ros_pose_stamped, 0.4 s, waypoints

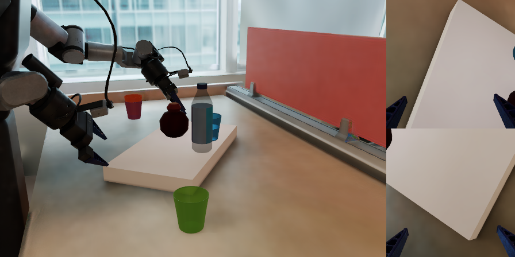R 251 -117 93, 67 27 -70, -6 -91 -41, 103. L 581 221 93, 52 -50 -70, -29 -87 41, 103. Camera 195 -1119 467, 29 91 -31, 95 -30 -1
right_pose: {position: {x: 0.2506, y: -0.1169, z: 0.0930}, orientation: {x: -0.915, y: 0.104, z: -0.343, w: 0.184}}
right_gripper: {position: 0.1034}
left_pose: {position: {x: 0.5811, y: 0.2210, z: 0.0933}, orientation: {x: 0.918, y: -0.076, z: 0.302, w: 0.247}}
left_gripper: {position: 0.1034}

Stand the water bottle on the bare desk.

right_pose: {position: {x: 0.3960, y: -0.1120, z: 0.1351}, orientation: {x: -0.871, y: -0.014, z: -0.480, w: 0.106}}
left_pose: {position: {x: 0.5808, y: 0.2203, z: 0.0936}, orientation: {x: 0.918, y: -0.077, z: 0.301, w: 0.247}}
